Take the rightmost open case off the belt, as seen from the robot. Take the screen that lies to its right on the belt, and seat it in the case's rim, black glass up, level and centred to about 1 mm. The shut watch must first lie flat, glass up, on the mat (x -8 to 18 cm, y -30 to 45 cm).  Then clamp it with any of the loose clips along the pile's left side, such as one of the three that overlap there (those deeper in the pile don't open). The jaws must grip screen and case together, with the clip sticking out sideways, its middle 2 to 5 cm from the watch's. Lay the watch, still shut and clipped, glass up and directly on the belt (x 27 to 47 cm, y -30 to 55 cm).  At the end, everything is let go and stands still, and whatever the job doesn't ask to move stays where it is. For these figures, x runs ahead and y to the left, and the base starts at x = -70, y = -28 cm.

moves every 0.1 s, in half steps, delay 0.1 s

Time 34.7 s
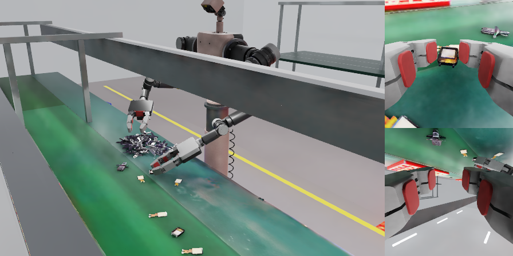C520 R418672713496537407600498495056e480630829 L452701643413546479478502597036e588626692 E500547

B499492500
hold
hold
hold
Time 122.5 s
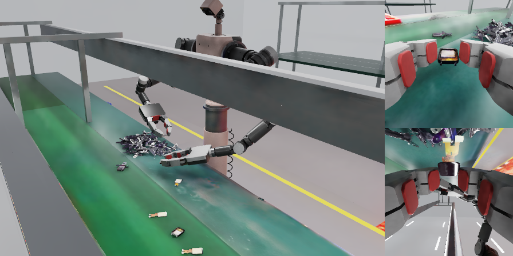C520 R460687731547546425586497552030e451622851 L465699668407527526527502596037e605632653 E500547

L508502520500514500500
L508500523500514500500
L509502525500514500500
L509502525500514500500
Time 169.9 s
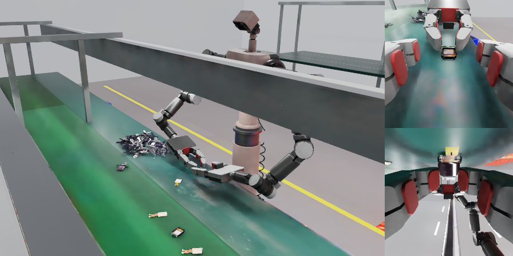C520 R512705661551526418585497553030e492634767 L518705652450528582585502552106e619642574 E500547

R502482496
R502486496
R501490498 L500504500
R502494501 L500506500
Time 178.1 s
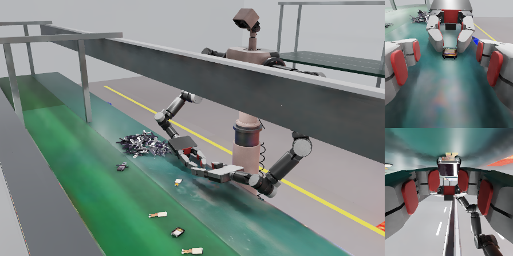C520 R512707661549526417587498550030e494634768 L517703652449527582585503552106e617640575 E500547

hold
R500502500500500500519
R500500500500500500519
hold
hold
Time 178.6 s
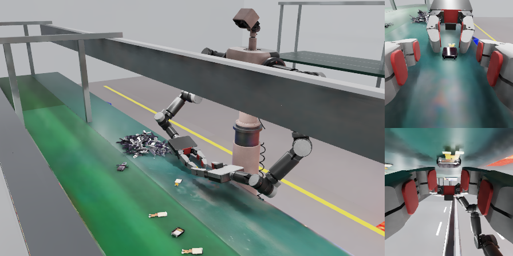C520 R512707661549526417587498550047e494634768 L517703652449527582585503552106e617640575 E500547

hold
hold
hold
hold
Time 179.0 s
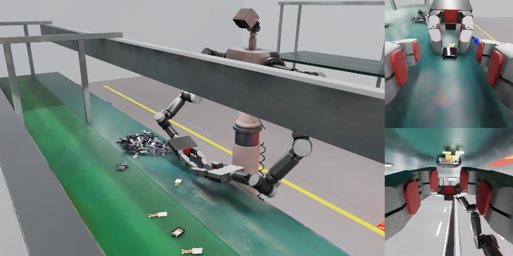C520 R512707661549526417587498550046e494634768 L517703652449527582585503552106e617640575 E500547

hold
hold
hold
hold
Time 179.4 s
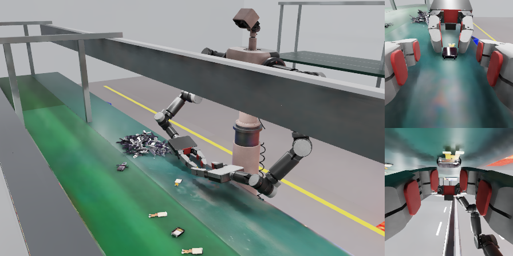C520 R512707661549526417587498550046e494634768 L517703652449527582585503552106e617640575 E500547

hold
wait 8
R500496500
R500492500
R497482505502502501500
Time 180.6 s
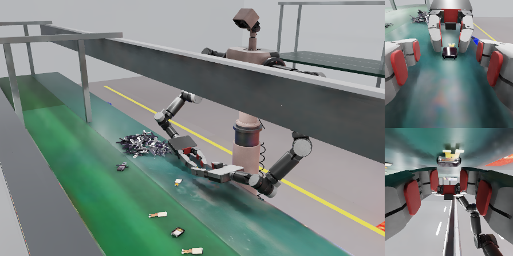C520 R512706661549526417586498550045e493632769 L517703652449527582585503552106e616638575 E500547

R494472511505504503500
R489464517504502502500 L500494500
R489482512504504505500
R500490504504506505500e580556567 L496498503
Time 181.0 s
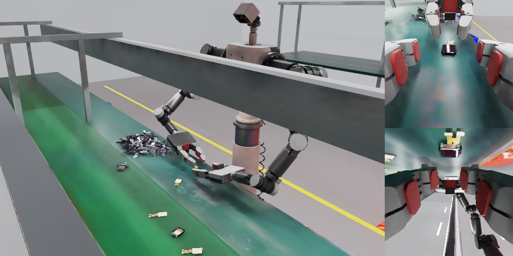C520 R510701664547528417587498549045e496630772 L519705651450529581585501552106e613634577 E500547

R499474511505506503500e607588597 L495496506e497510501
R503468520504504505500e587566584 L498506508
R503470520504504505500e555534559 L497506505
R502490510 L503512499
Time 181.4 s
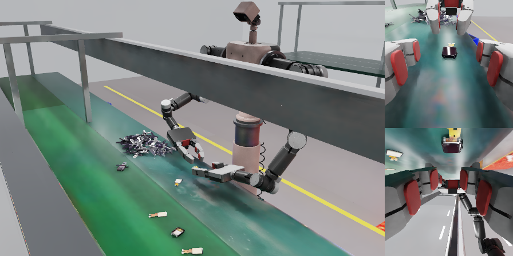C520 R509696666543532416589498545045e507636782 L517703652449527582585503552106e612633578 E500547

L504512497
L501506498
L501504498
L503504499
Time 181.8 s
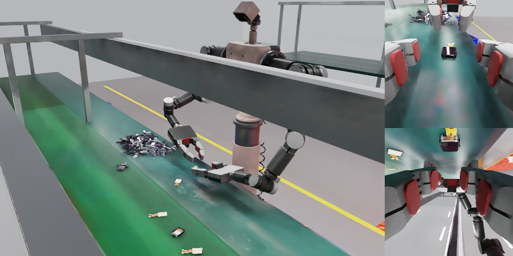C520 R509696667543533416589498545045e510637785 L517704652450528582586502552106e610633578 E500547

hold
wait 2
R495496509498504499500
R492492520498508499500
R492492523500508500500
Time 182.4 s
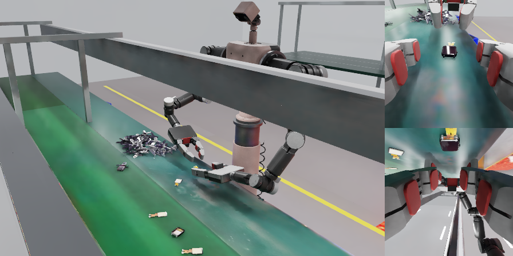C520 R508695669541532414591498542045e512638787 L518704652450528582585502552106e610633578 E500547

R492494523500508500500
R491494522498508499500
R491494525498510499500
R491492525500510500500
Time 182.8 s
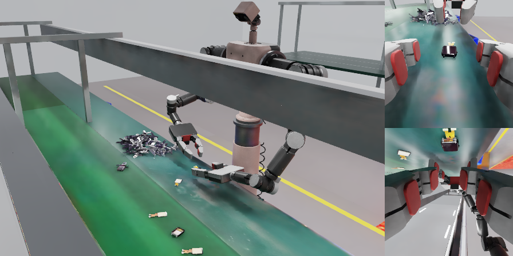C520 R506693674535531412593498536045e518639794 L518704652450528582585502552106e611633578 E500547

R491492525500510500500
R490494524498510499500
R496498516
R494500515499506502500
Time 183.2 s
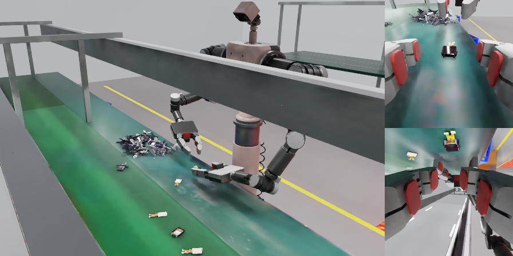C520 R504692678530531410595498531045e524640799 L518704652450528582585502552106e611633578 E500547

R491500522499510502500
R491500527500512500500
R491500527498514499500
R491500527498514499500
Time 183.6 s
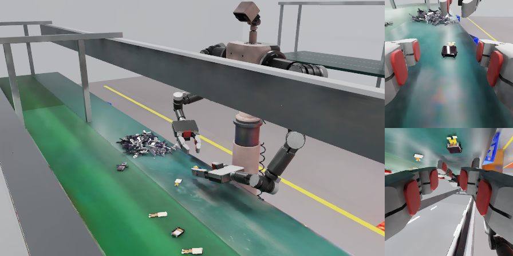C520 R502691684521530407598499522045e530639803 L518704652449528582585502552106e611633578 E500547

R494502520500508500500
R495502518500508500500
R491500522497512501500
R491502527497514501500
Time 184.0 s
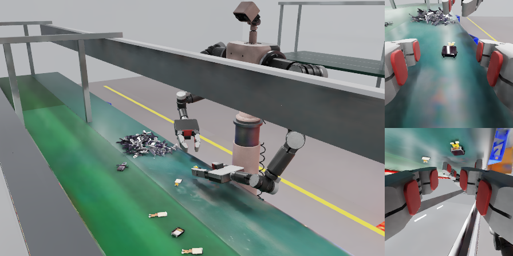C520 R500692689514529405599500514045e537638806 L518704652450528582585502552106e611633578 E500547

R491502527500514500500
R491502525498512499500
R494502515498508499500
R493502517500508500500
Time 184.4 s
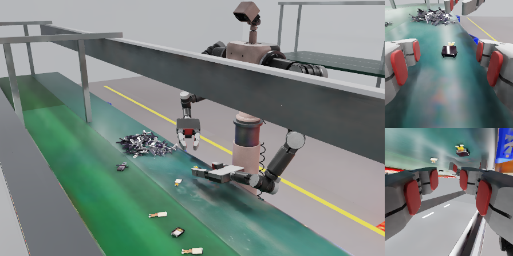C520 R498692693506528404600500506045e545637808 L518704652450528582585502552106e611633578 E500547

R491502522500512500500
R491502525498514499500
R491502525498512499500
R489502526500512500500
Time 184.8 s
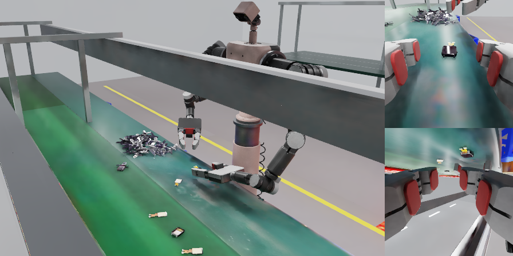C520 R496692698497527404600500497045e550635809 L518704652449528582585502552106e611633578 E500547

R493502517499508502500
R495502518498510499500
R491502522498512499500
R491502525500512500500
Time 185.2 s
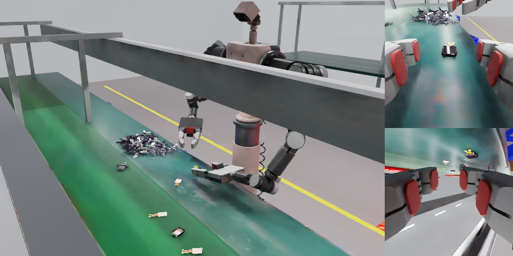C520 R494692703489526404599500489045e556633809 L518704652449528582585502552106e611633578 E500547

R491502527498514499500
R491502527497514501500
R494502515500508500500
R494502515500508500500
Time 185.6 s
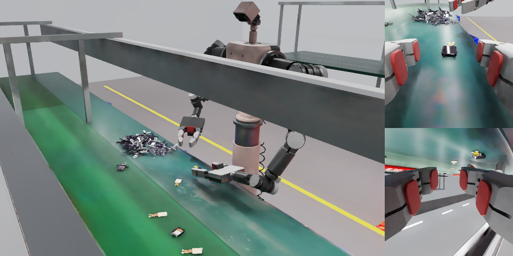C520 R492692708481526405598501480045e561631808 L518704652450528582585502552106e611633578 E500547

R491502522497512501500
R489502526498514499500
R489502526498514499500
R491502527498512499500
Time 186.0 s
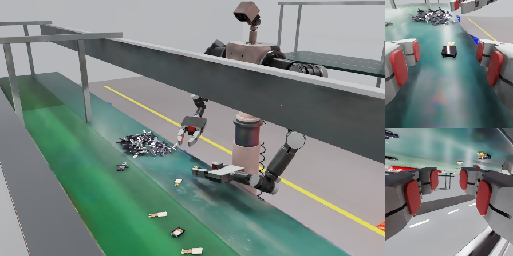C520 R489692713471524407596501471045e565629807 L518704652449528582585502552106e611633578 E500547

R493502517500508500500
R494502515500508500500
R491502522498512499500
R491502527497514501500
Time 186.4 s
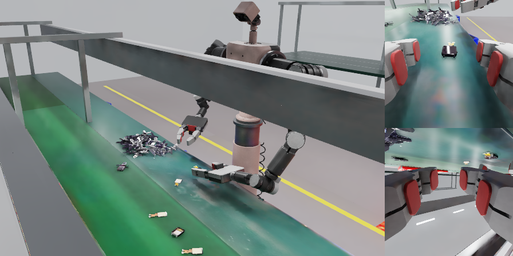C520 R488692717465524410593500464045e568628806 L518704652449528582585502552106e611633578 E500547

R491502527499514502500
R489502526500514500500
R494502515498508499500
R494504515499508497500
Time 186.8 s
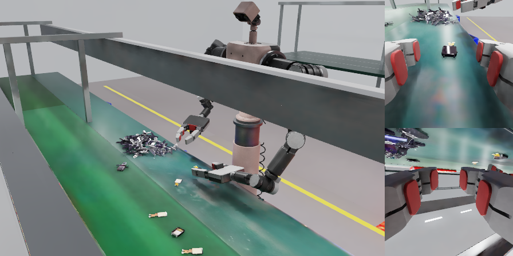C520 R486693722457523413590500456045e572626803 L518704652450528582585502552106e611633578 E500547

R491504522501514498500
R490504524503516499500
R491504525501514498500
R492502519500510500500
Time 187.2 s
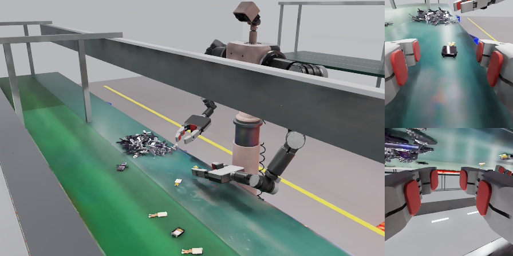C520 R484693727448524418585500447045e575624801 L518704652449528582585502552106e611633578 E500547

R492506519503512499500
R492508520504514497500
R492506519502514496500
R493506517502512496500
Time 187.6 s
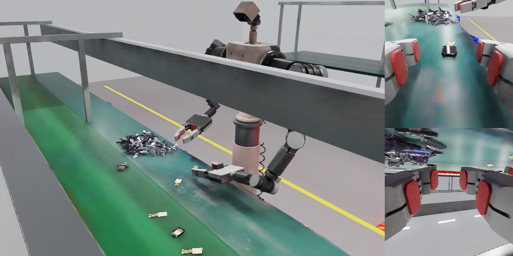C520 R483695731441526423579499439045e578622797 L518704652449528582585502552106e611633578 E500547

R494506515504510497500
R497504510503506499500
R497502510501506498500e510492507
R496504512501508498500e511488508
